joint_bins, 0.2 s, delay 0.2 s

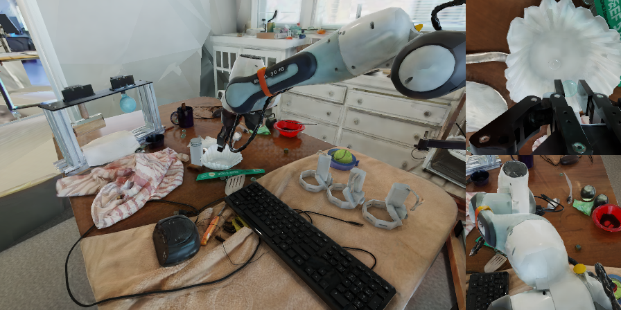R joints -12 60 4 -60 5 136 -29, 841 -127 87, 30 7 -95, -24 97 0, 18. Camera 372 515 522, 47 -72 -51, -84 -54 -2

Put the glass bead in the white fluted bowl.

128 135 128 131 128 131 127 0
